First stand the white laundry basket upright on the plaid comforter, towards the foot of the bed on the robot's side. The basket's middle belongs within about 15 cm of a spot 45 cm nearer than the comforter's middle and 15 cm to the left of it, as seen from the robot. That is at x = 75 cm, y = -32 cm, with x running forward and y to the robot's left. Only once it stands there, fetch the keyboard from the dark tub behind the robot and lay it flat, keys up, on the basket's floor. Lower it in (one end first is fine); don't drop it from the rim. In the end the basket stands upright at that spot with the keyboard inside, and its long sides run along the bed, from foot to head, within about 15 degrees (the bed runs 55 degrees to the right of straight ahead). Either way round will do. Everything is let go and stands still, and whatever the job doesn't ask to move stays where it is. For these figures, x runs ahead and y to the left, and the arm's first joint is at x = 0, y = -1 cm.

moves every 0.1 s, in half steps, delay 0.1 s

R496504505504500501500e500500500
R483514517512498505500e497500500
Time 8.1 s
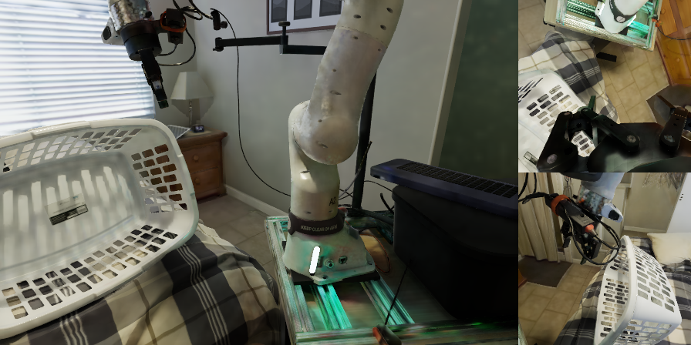C520 R447526426532592479526470408086e543454425

R464526538525496510500e494500498
R439538559542494519500e490498497
R418542572555490527500e488498495
R395538574565484535500e487498494
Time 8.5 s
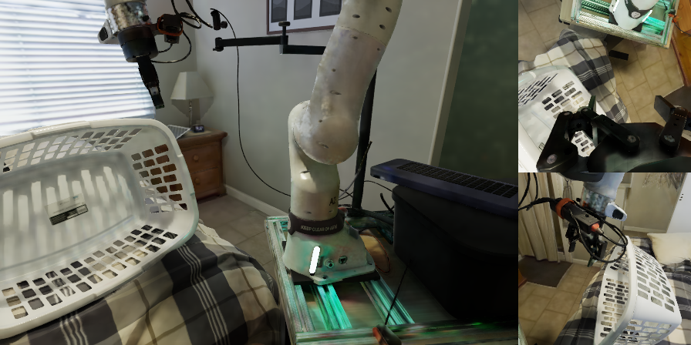C520 R444528431529595487529479407086e542454425

R376528566568476540500e485498493
R360512551568468546500e485498493
R349498523565460551500e484498492
R346486492561452552500e486498491
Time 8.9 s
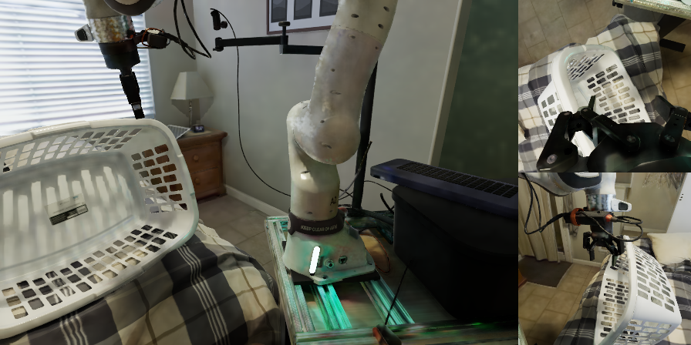C520 R423533443506596527542522412085e539453424

R351480461553446552500e489498491
R365478431543444548500e489498491
R386480412534444541500e491500492
R410484408526448534500e494500495
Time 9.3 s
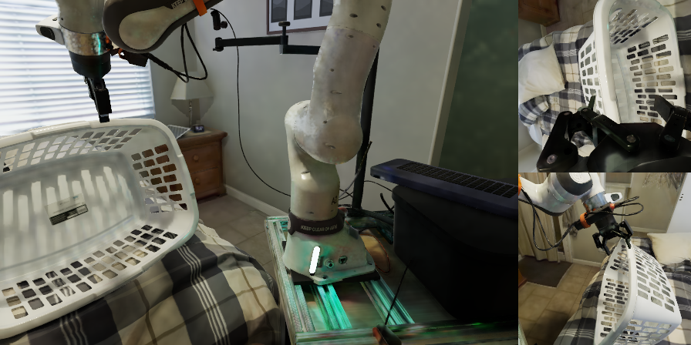C520 R401530438472583549553556436085e536453422

R435490415518456525500e497500495
R460494439510470519500e500500497
R480498465505482512500e501500498
R490498484502492507500
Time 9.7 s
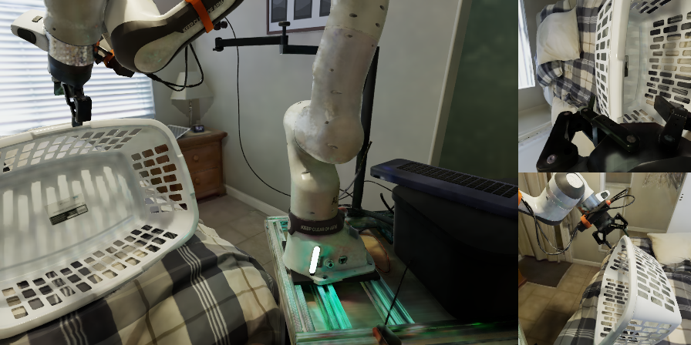C520 R391528427453574548557567453085e535453421

R495498493501496506500
R498498496
R498498496
R498498496
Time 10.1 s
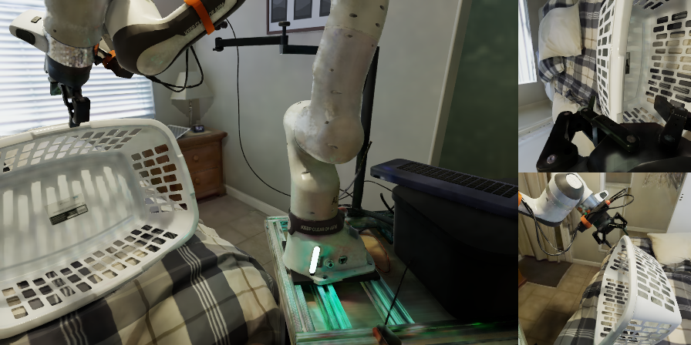C520 R390528425450573547558569456085e535453421

hold
hold
hold
hold
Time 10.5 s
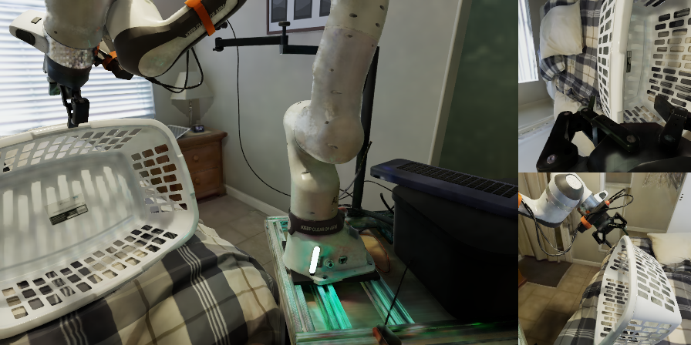C520 R389528425449572547557569456085e535453421

R503498503
R503498503
R503498503
R503498503
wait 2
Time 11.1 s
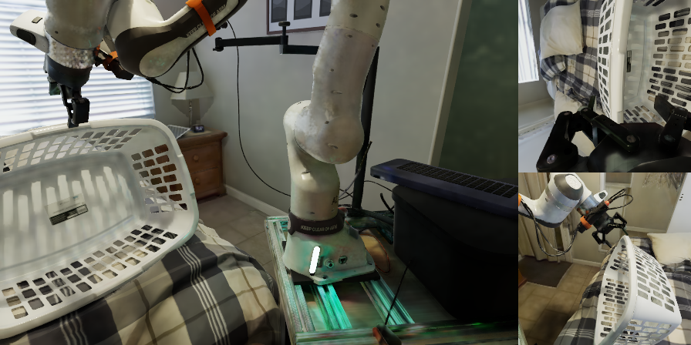C520 R390528425448572547557570456085e535453421

hold
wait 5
R492510506505500504500
R484520516509500508500
R474540528514500514500
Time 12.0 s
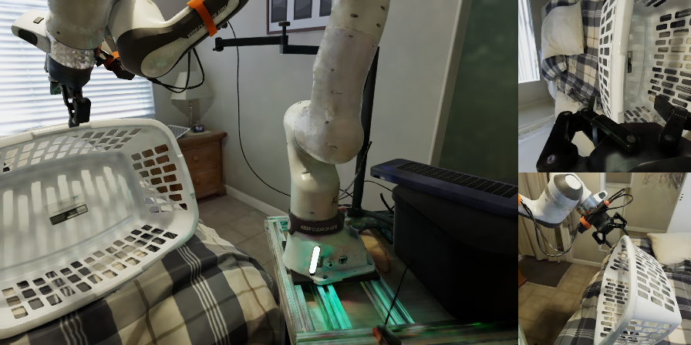C520 R390528426447570548556571457085e535453421

R464556535518500520500
R468550526513500513500
R464548525510500510500
R461538522508500509500
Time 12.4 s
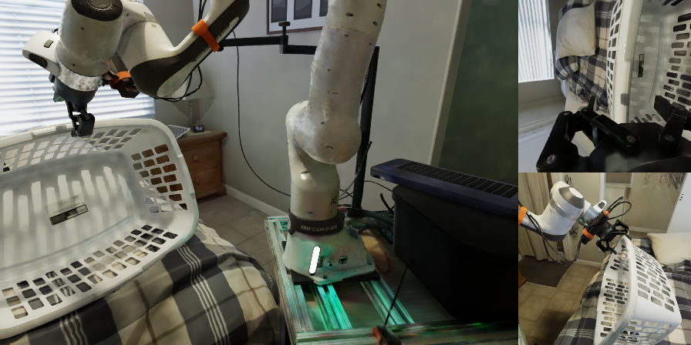C520 R387534431441562553550579464085e532453420

R462528521505500509500
R461526519504502508500
R462520518503502505500
R460516517503502505500
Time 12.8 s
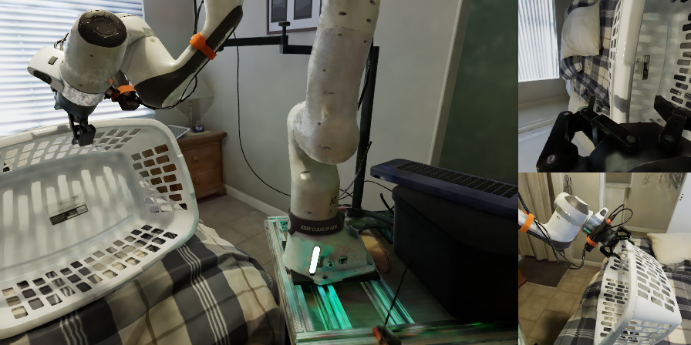C520 R384539434439558554547582467085e528453420

R460512514503500505500
R463510511
R466510510
R466510510502502504500
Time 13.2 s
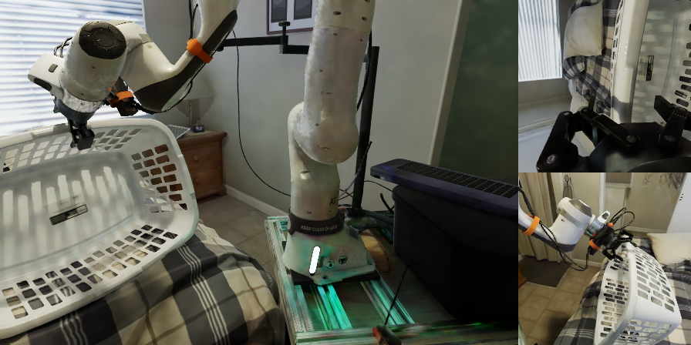C520 R382541436438555555546583469085e525453419

R466510513
R466510513
R470506509502502504460
R474502507500502503460
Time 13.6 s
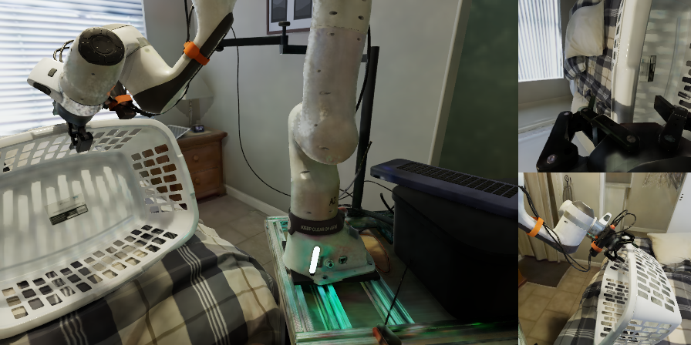C520 R380542437437554556545584469085e523453419

R476500504500502503460
R479500503500502503460
R479498503500502503460
R482500503499502502460
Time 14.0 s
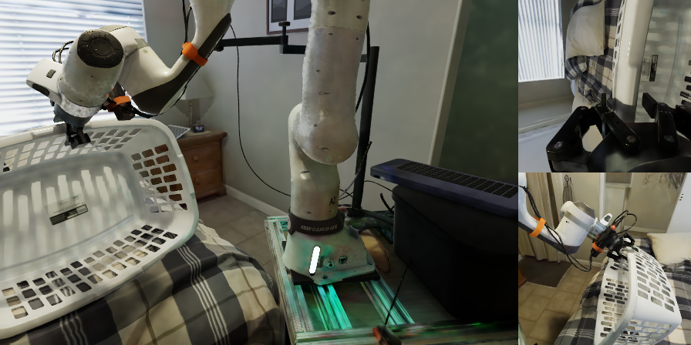C520 R379542437437554556544584469051e521453419

R486502504500500500460
R492502504500500500463
R497502503500500500467
R500502500500500500467
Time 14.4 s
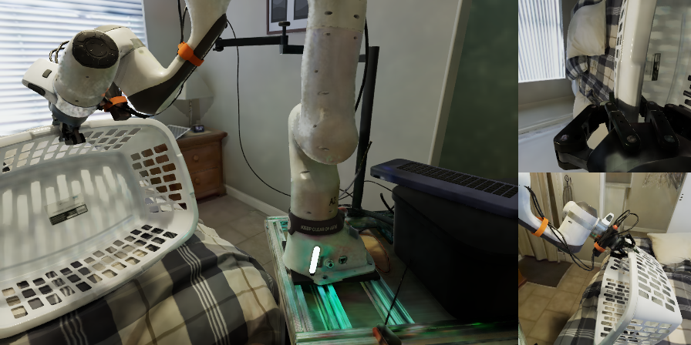C520 R377542438437553556543585469033e519454419

R500502500500500500467
hold
hold
hold
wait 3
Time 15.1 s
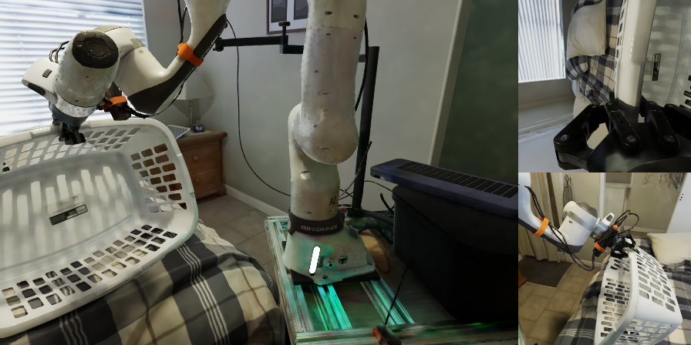C520 R377542438437553556543585469033e519454419

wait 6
R501482498495500493490
R501462498490500487490
R503444497481502476490
R505428494474500466490
R508424491471496463490
R509422489471494463490
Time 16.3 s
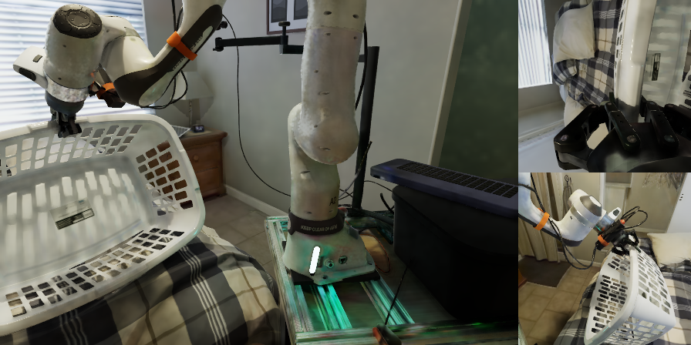C520 R376540439446566552552575459033e519454419

R509418492472494464490
R512416495472496462490
R511418493472496462490
R507422488469496462490
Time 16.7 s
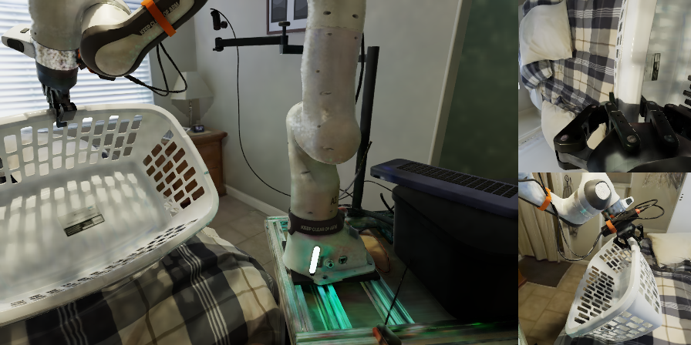C520 R377534439460582540563557447033e519454420

R503432487471494466490
R500440484476492470490
R497452485482492480490
R498460483489492488490
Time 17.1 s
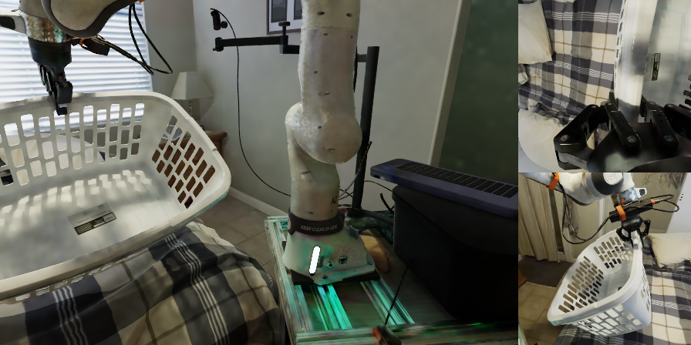C520 R378528439474592530570539440033e515455420

R501466480492492494490
R507466479494492495490
R511466480494492495490
R514464483493492496490
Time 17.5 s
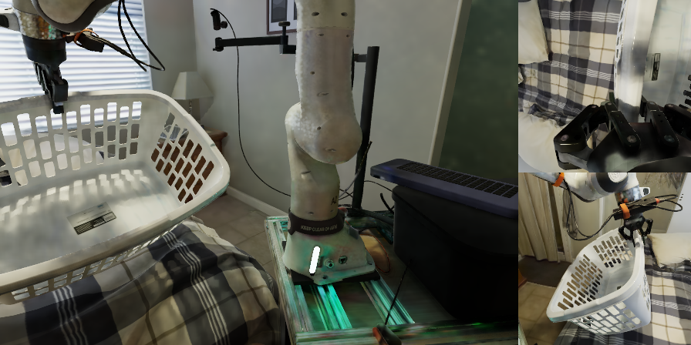C520 R376528439476593529571537440033e512455419

R511466486494492498490
R512474492496494499490
R512486495
R510496498
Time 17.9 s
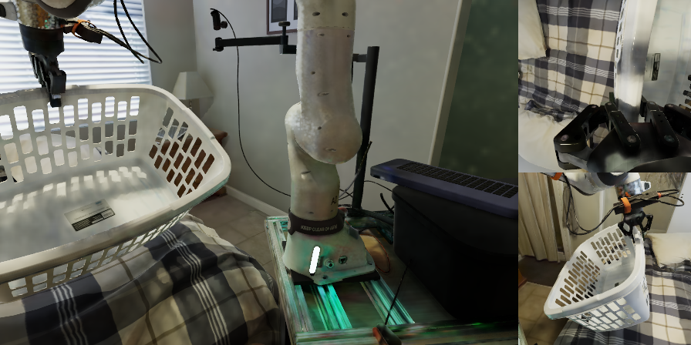C520 R377524437477594526573534441033e512455419

R507502498
R504508498
R504508498
R503506500
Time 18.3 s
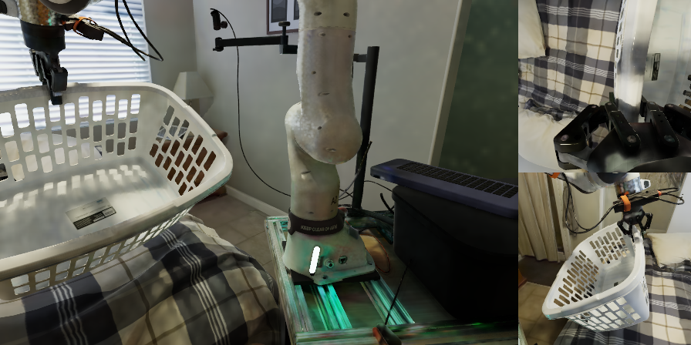C520 R377523437477594525574534441033e513455419

hold
hold
hold
hold
hold
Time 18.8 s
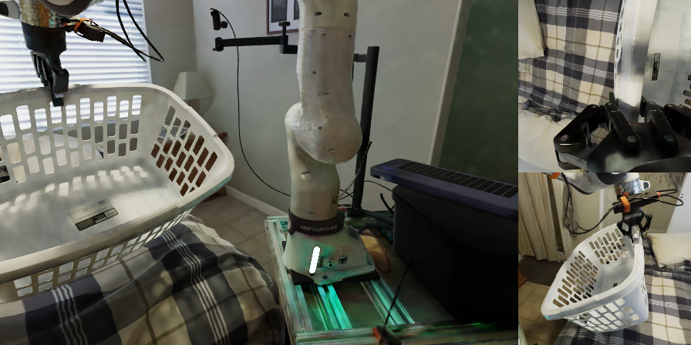C520 R378523437478594525574533441033e513455419

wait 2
R496502499
R496510507497506500490e493502499
R496536527487522500490e482504503
R497570557474546500490e464510506
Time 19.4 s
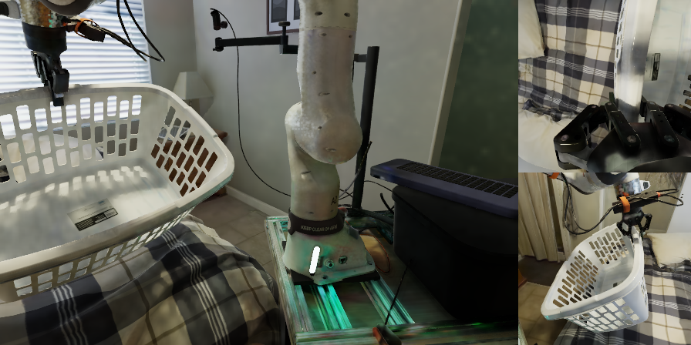C520 R378524437478594525573533441033e513455420

R497608596459574500490e443516513
R495640636450600501490e419524519
R496660665445620501490e406534526
R504668687445636501490e397540534
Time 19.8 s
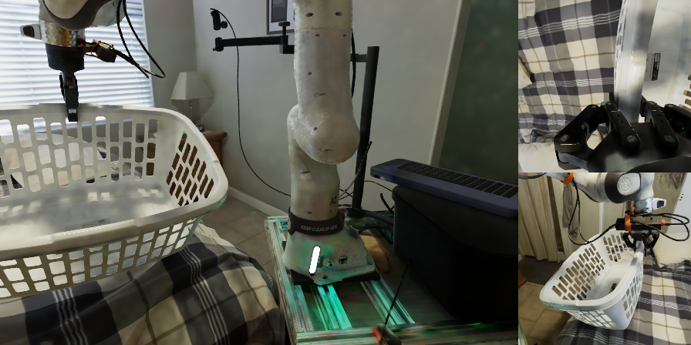C520 R381538450484598511547517414033e509456422

R512664699446646502490e397546540
R523650702451648503490e404550545
R532632697458642504490e414550545
R536610677466628503490e429546542
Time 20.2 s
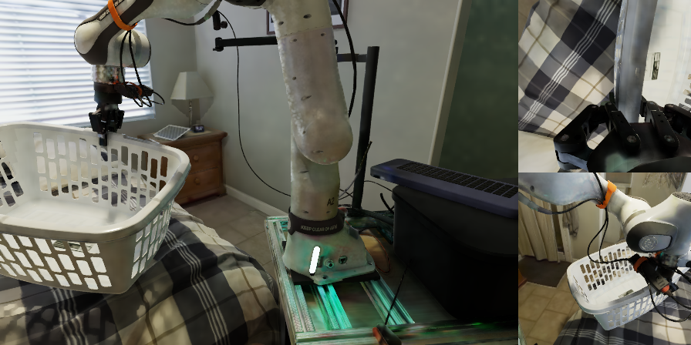C520 R386562480484599493479490403033e497462428

R533582646475606502490e442540535
R518552598482574503490e458530525
R499524551489544501490e473520514
R483504517493522502490
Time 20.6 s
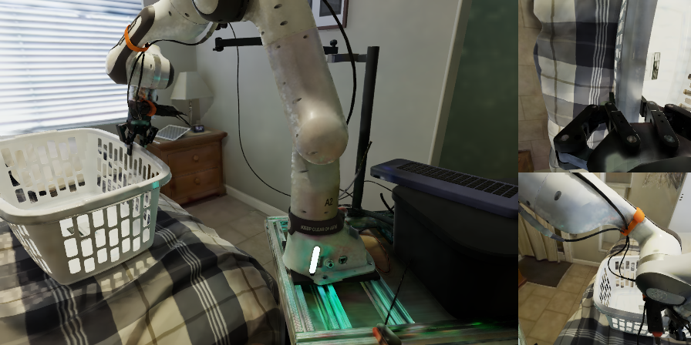C520 R394576502479597490435479427033e490466433

R476494501496510502490
R476492498497506503490
R478492498497506503490
R480494499497506503490
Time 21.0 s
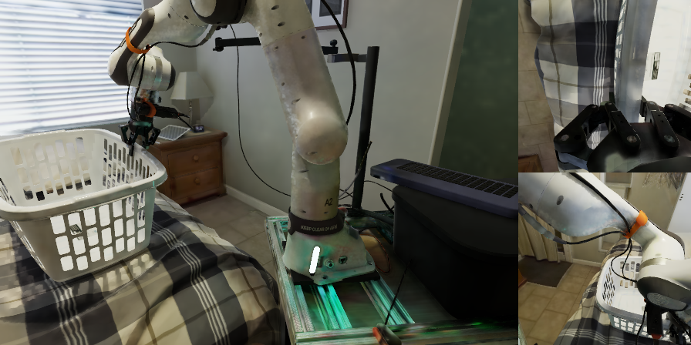C520 R394576503479597490431478431033e489467434

R483496499
R487498500
R494500501
hold
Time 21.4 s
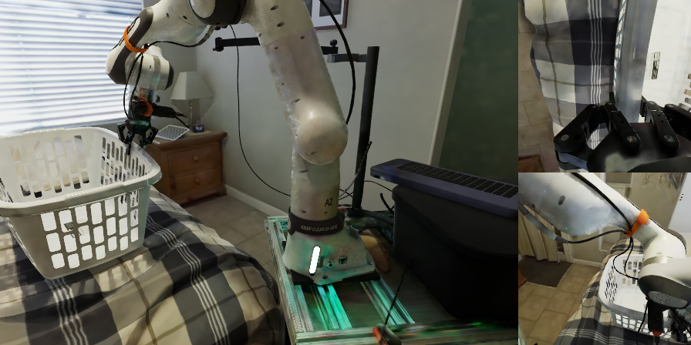C520 R392576503477597490430476433033e488467434

hold
hold
R503506500
R503510500
R503514500
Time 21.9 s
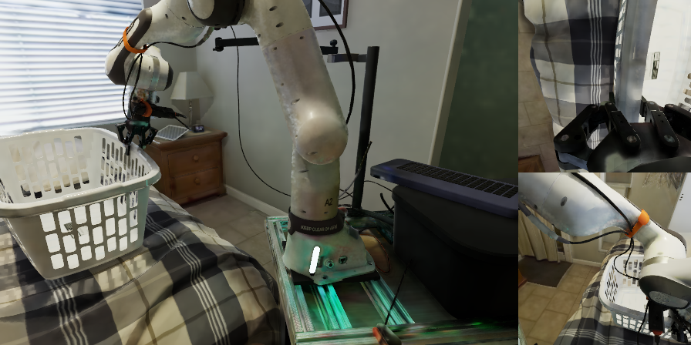C520 R392576503477597490430476433033e487468434

R503518500
R503520500
R502518501
R500520503
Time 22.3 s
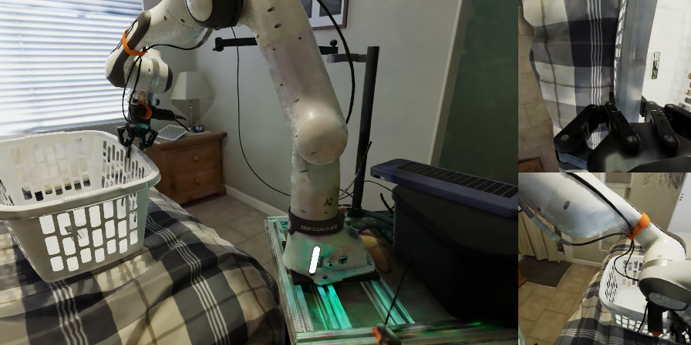C520 R392578503478597489429476434033e486469434

R500520503
R501518506
R501520506
R502524507
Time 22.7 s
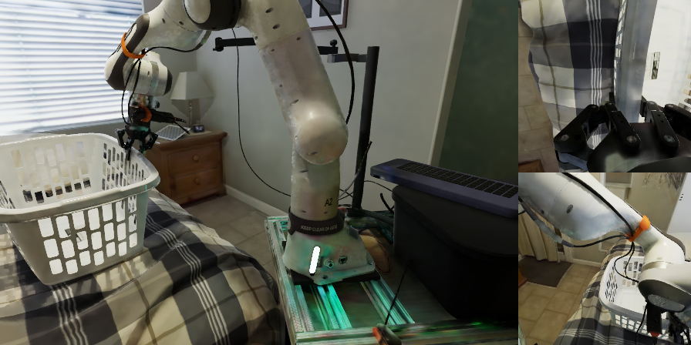C520 R392580502478597489428476435033e486469434

R503528505
R505532507503494500490
R508536506503494500490
R508538506
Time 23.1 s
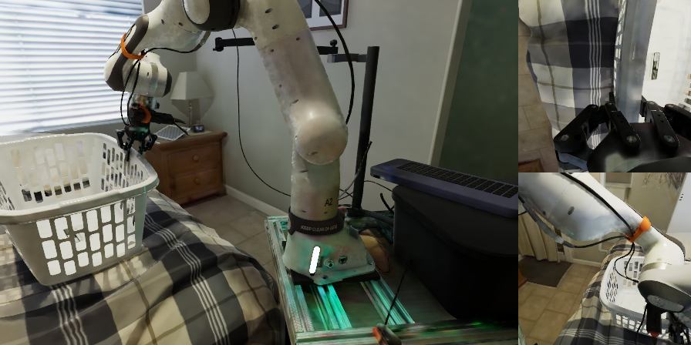C520 R391581502477597489428476435033e485470434

R508542506
R509546508
R500500500500500500490
hold
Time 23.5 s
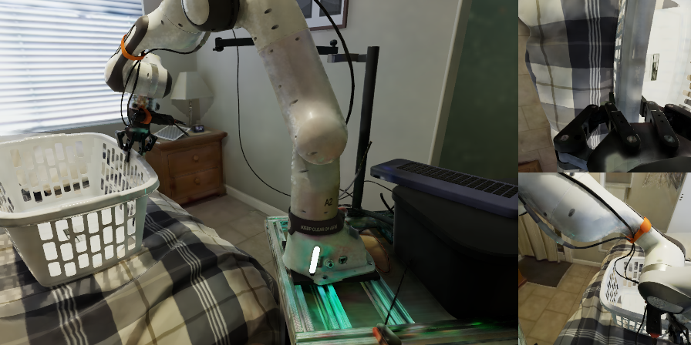C520 R391582502477597488429475434033e485470434

hold
hold
R502500501500500500540
R503500503500500500540
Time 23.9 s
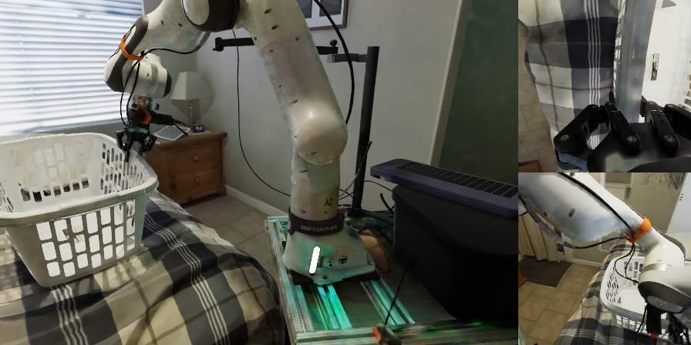C520 R391582502477597488429475434033e485470434

R503500503500500500540
R513508503500500497540
R518514500501498496536
R517516496501498496527
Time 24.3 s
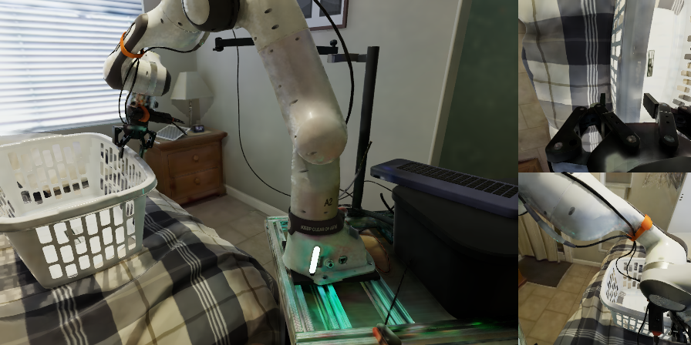C520 R389580503475596489429474435063e485470434

R514516493501498496519
R511512496501498496510
R508506499
R504502501
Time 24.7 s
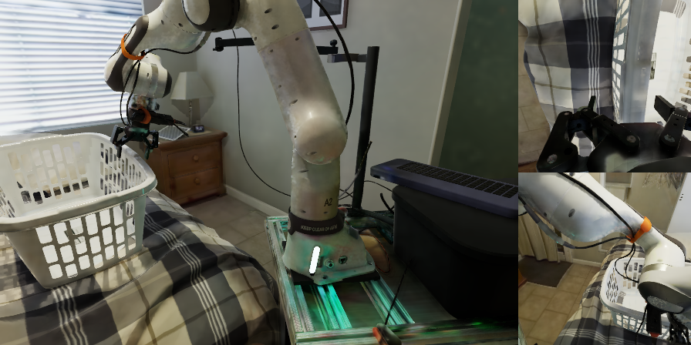C520 R391582502477596488429474435086e485470434

hold
hold
hold
hold
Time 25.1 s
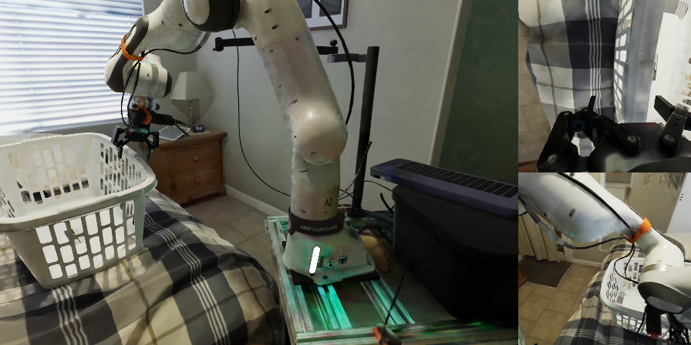C520 R391582502477597488429475434086e485470434

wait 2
R505474504
R511450506
R519416502503498497500
R527390496504498493500
R532376477508494481500
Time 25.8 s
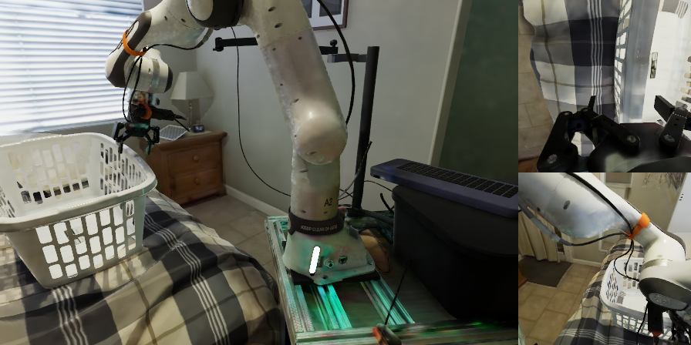C520 R392576504478597490429477434086e488468434

R532374464513494472500
R530378454518492466500
R527382452520492462500
R524398458518494466500
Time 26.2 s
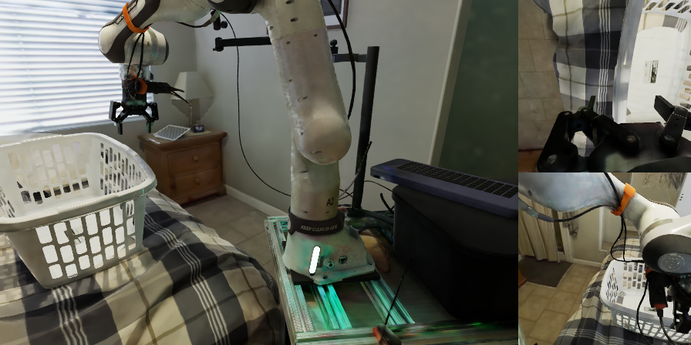C520 R397558499491600497429492430086e496462430

R522410467515494469500
R516444484511498478500
R510470498506500487500
R506490502502500491500
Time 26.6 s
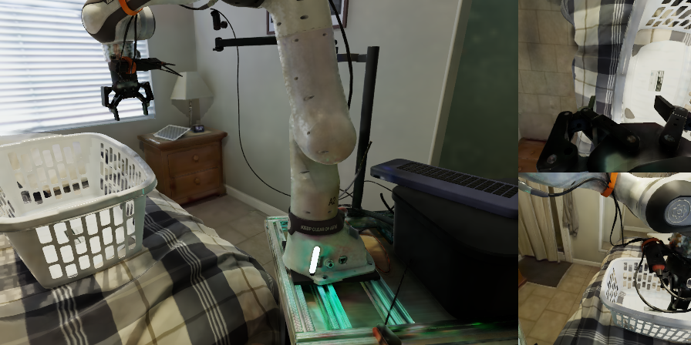C520 R400545493504600505432507427086e499461428

R505498504501500493500
hold
hold
R496498502
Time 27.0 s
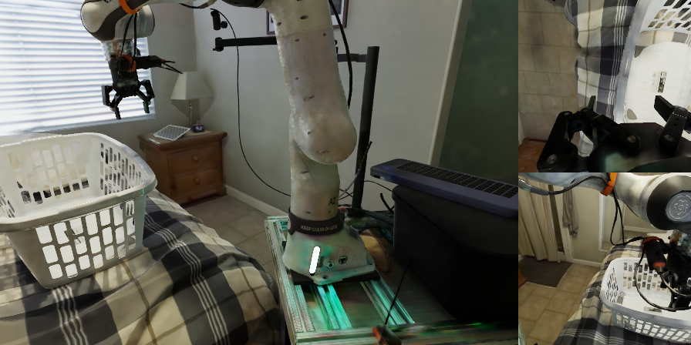C520 R401544494506600506431508428086e498461427

R495500503
R495502503
R496504502
hold
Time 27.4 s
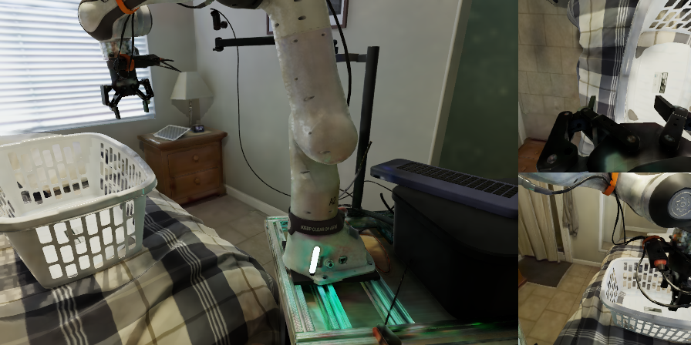C520 R400544494508599506432510428086e497461427

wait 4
R501498496
R501498496
R501498496
R501498496
hold
hold
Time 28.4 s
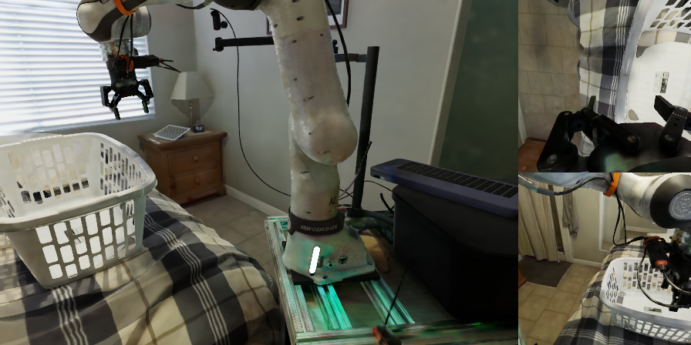C520 R400544494508599506432510428086e496462427

hold
hold
hold
hold
hold
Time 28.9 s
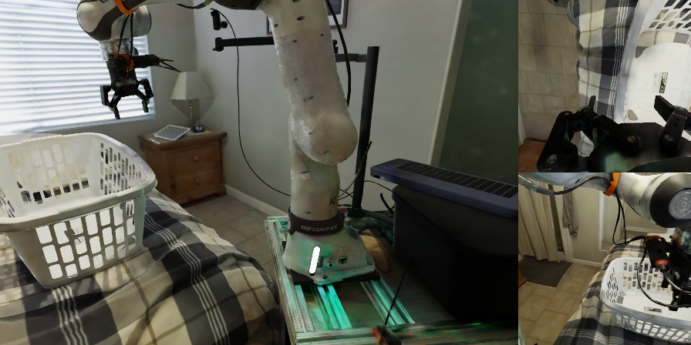C520 R400544494508600506432510427086e497461427

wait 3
R495506478497498500500e503498497
R485514415493494496500e506496487
R474524318486486491500e510492469
R474534210483476483500e519488451
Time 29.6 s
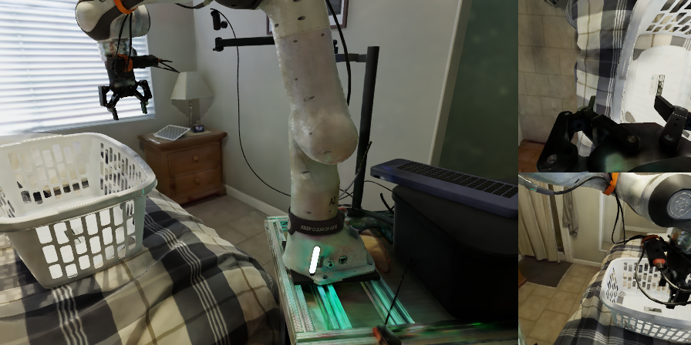C520 R400544491508600505432509427086e497461427

R483526259487484487500e517488460
R511528203488480480500e528486453
R563526153487474471500e541482451
R564518229491480477500e538484464
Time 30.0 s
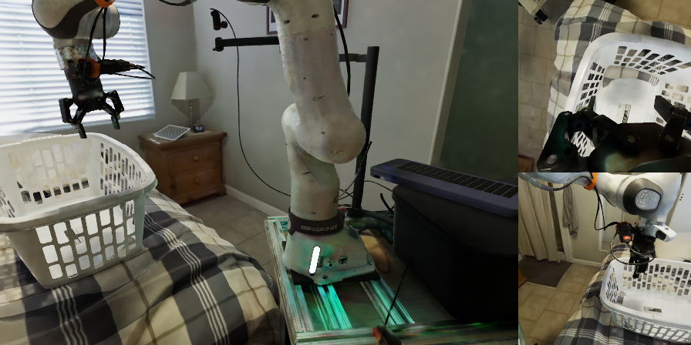C520 R396550445518598496446507416086e499460419

R615516183496472473500e550482458
R594510298500482482500e540486476
R659508247503474474500e553482474
R623504329504484480500e540488486
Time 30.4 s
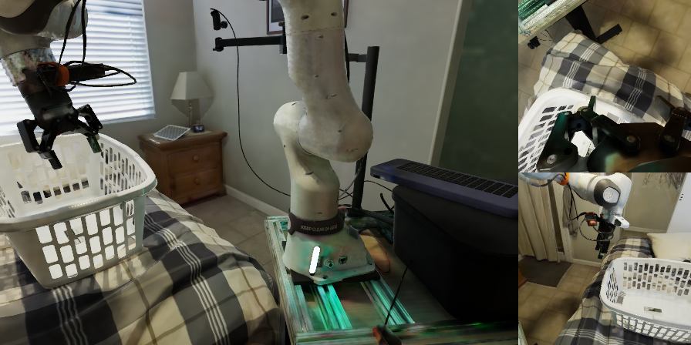C520 R410552400532595497462510408086e504458412

R693502281512472473500e554484482
R645502352510482482500e540488492
R715498327518472478500e554486490
R772494333526462475500e563486495
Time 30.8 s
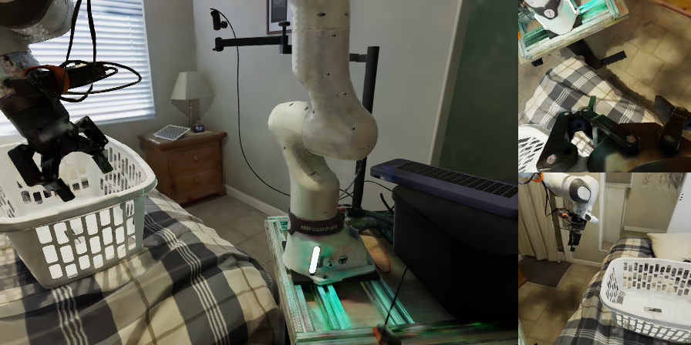C520 R434553369545589506479516404086e510456408

R720494380522472482500e552488499
R741492405529466487500e556488504
R739490445532466490500e554488513
R743488472533466491500e553490518
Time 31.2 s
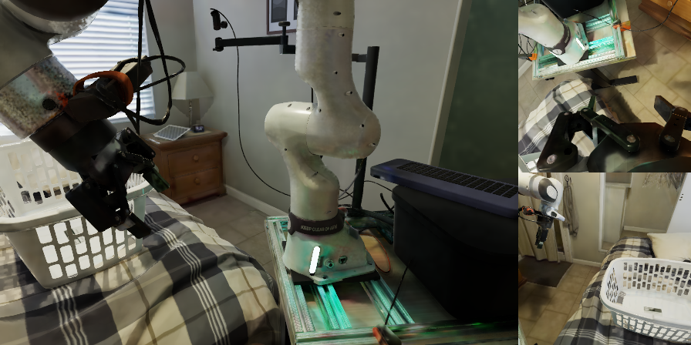C520 R472551347552582526503529404086e517455406

R709488491530470499500e546492520
R644492507523482503500e533494519
R572496513513494506500e519496518
R523498513507504504500
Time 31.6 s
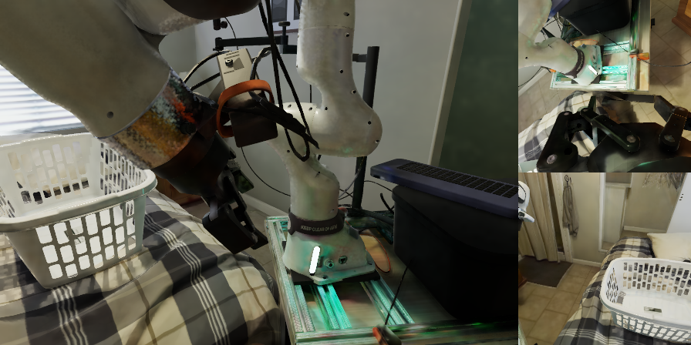C520 R503550344548575546522541411086e524454407

R500498510505508504500
R493500505505508504500
R495500503503508505500
R496500502503508505500
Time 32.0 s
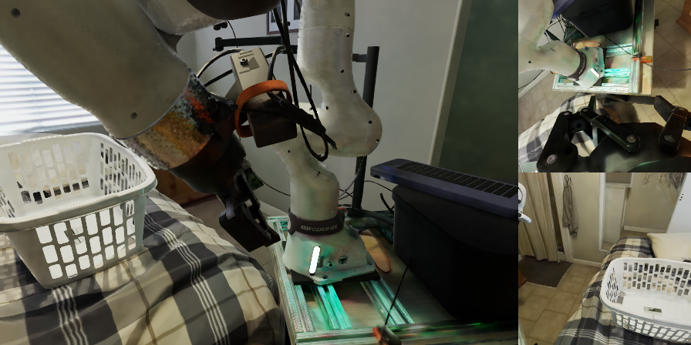C520 R505550345547574547523542412086e524454408

R496500502503506505500
R496500502
hold
hold
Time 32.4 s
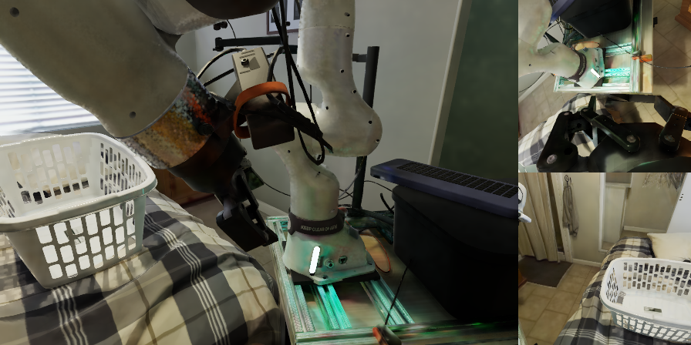C520 R505550345547574547519543412086e524454409

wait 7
R504502495e500500497
R524502486502490504500e504500493
R557502472505480507500e508502484
R601500456507466511500e516502474
